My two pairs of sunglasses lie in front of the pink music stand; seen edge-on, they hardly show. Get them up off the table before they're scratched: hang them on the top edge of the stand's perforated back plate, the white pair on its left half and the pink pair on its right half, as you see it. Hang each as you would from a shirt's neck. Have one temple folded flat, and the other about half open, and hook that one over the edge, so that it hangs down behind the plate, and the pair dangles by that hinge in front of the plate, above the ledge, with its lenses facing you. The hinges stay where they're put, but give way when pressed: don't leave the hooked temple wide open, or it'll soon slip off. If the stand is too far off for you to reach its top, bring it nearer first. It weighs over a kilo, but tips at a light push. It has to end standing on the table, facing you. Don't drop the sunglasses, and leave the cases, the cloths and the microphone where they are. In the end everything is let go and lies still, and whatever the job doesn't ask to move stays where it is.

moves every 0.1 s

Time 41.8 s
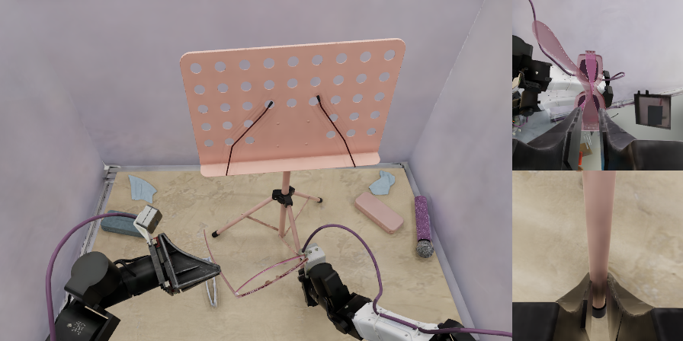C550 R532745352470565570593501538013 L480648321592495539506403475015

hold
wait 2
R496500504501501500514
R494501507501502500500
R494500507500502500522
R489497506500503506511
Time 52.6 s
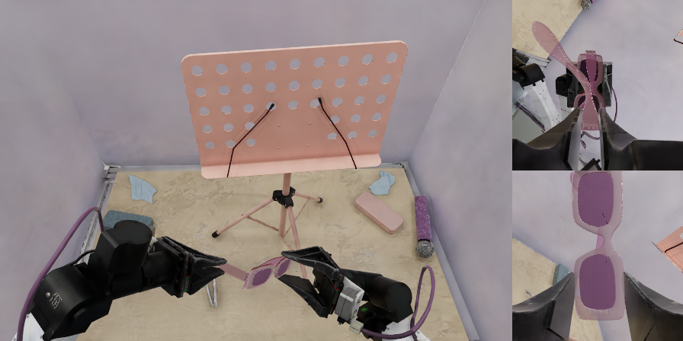C550 R509664327405469499525424560046 L481653323567556549519424562015

R500501501499500500494 L499502499
R500501501499500500504 L499502499
L499502499
R500501500499500500490 L499502498
L499502498
L499502498
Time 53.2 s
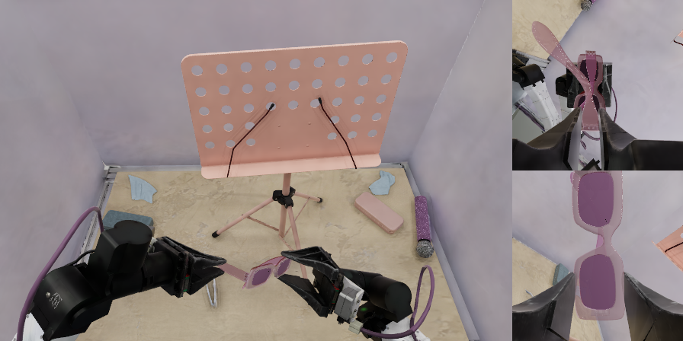C550 R509664327405469499524424561045 L481653323566557549519424563015

L500502499
L500501499
L499501499
L499501499
L500501499
L500501498
L500501498
L502503501499506496490
L504505503497512492490
L508507504496518487490
R500498500 L511505504497521485490
R501495499503500501490 L514501502498523484490
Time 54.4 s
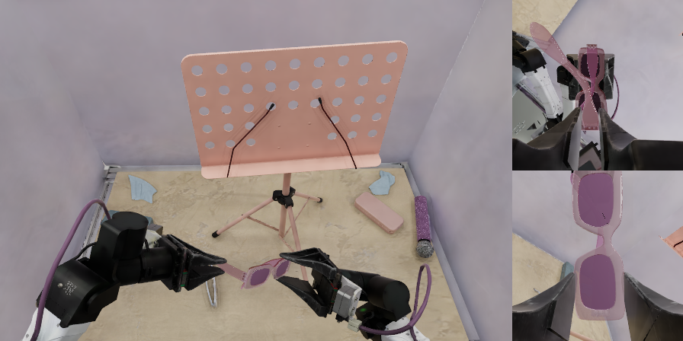C550 R509666327405470500523427564045 L481657325577553536519427566015

R501493499504501502490 L515500502498524483490
R501493499504501502490 L516499501498525482490
R501494498504500501490 L516498500498525481490
R501495499504501501490 L513497498500519486490
R501496500503501501490 L512497498499517487490
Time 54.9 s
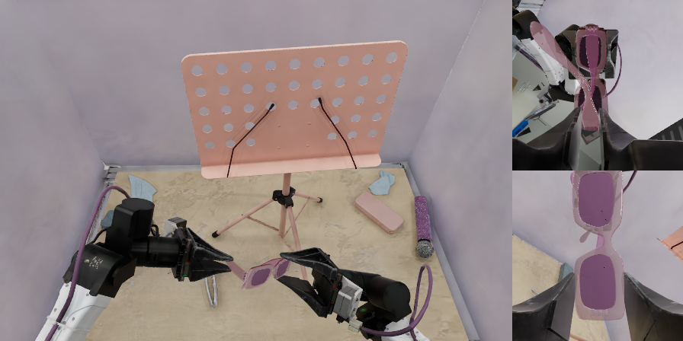C550 R509665327405469499523426563045 L485658327591539514522426564015

R500496499 L511499500499515488490
R501497500 L509500501498514488490
R500498501 L510501502497515488490
R500499502 L510502502497515488490
L509501502497514489490
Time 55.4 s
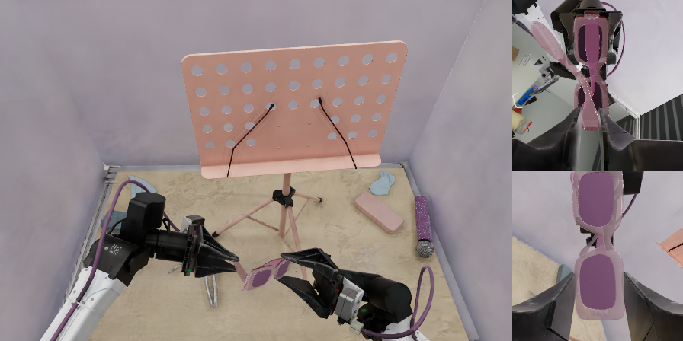C550 R509665327405469499524425562045 L489659327596527497523425562015

R500499502 L506501502498510492490
R500499502 L504500502499505495490
L502500501499503497490
hold
L501499501
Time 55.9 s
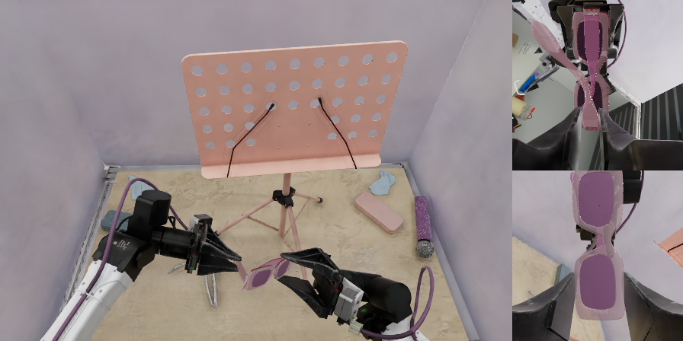C550 R509665327405469499524425561045 L489659327597523491523425562015

L501499501
L501499501
hold
hold
hold
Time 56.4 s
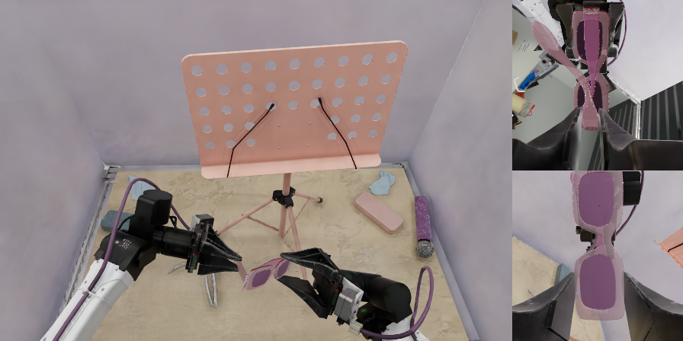C550 R509665327405469499524425561045 L490659327597522490523425562015

hold
hold
hold
hold
hold
L500500501500499500526
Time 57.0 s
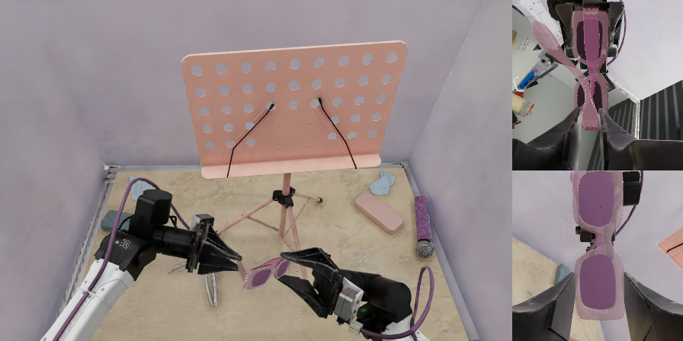C550 R509665327405469499524425561045 L490659327597521490523425562016

L500500500500499500526
L500500500500499500524
R499505497500498498490
R498507496500497497490 L500498500
R498507496500497497490
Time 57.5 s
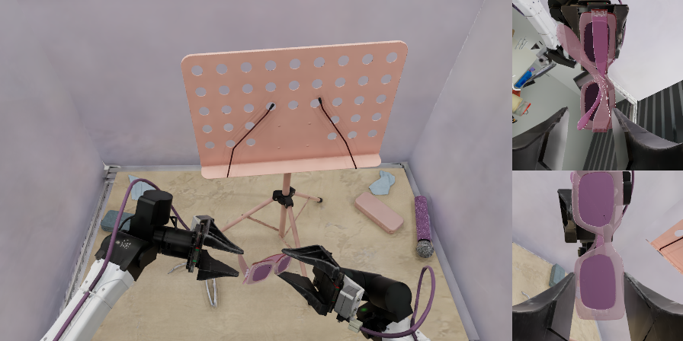C550 R509663328406467502528425561045 L490659327597521490523426564040

R498506495500497497490
R499505496500497498490 L493498500
R499504497 L486497501
R501496501500501501490 L479497503501500502500
R503489504501503503490 L473496505500499502500
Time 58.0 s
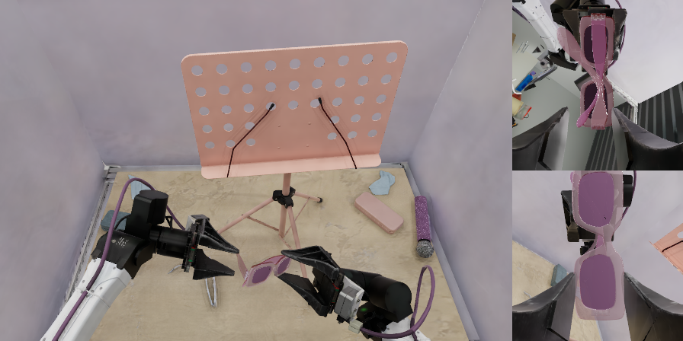C550 R509663328405467500526425561045 L487660329597523492523426563040

R508475509502507508490 L476499507497499504500
R512461514502511512490 L480508508493498506500
R512464514502511511490 L487509504492499505500
R516459514502513513490 L491514508491497507500
R519459515501514514490 L494517511491494510500
